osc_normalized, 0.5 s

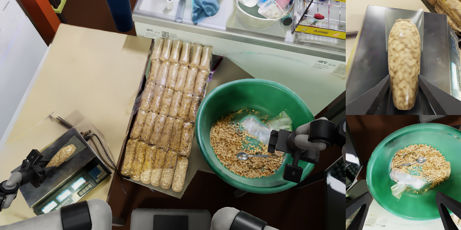R 296 -373 396, -2 -8 -100, 28 96 -8, 90. L 296 472 152, 54 -46 -71, -63 -78 3, 35. Camera 58 -38 1216, 40 2 -92, 3 -100 -2

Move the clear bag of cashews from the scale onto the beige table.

[0.000, 0.000, 0.000, 0.000, 0.000, 0.000, -0.99, 0.151, -0.056, 0.190, 0.003, -0.008, 0.060, 0.59]
